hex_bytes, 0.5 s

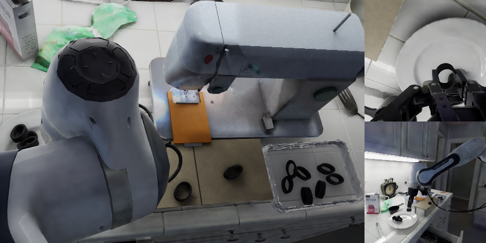R -48 618 223, -13 98 12, -78 -3 -62, 27. Camera 709, 22 87 44, 97 -25 0

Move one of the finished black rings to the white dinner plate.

7FE82D9797FC7FE7E3FF2
